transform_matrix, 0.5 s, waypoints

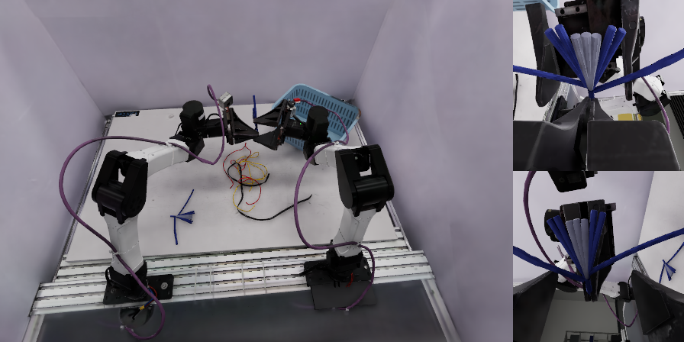R 393 -91 253, 38 93 3, 5 1 -100, 82. L 374 -80 258, 8 -100 -1, -18 -2 98, 3. Camera -186 -46 864, 57 -4 -82, -8 -100 -1
right matrix: 0.925 0.045 0.376 0.393 -0.377 0.013 0.926 -0.091 0.037 -0.999 0.029 0.253; gripper: 0.082
left matrix: 0.981 -0.177 0.081 0.374 0.078 -0.024 -0.997 -0.080 0.179 0.984 -0.009 0.258; gripper: 0.003

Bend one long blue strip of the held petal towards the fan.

right matrix: 0.876 -0.323 0.359 0.413 -0.391 -0.038 0.920 -0.089 -0.283 -0.946 -0.159 0.263; gripper: 0.068
left matrix: 0.981 -0.175 0.081 0.374 0.078 -0.025 -0.997 -0.080 0.177 0.984 -0.011 0.257; gripper: 0.000
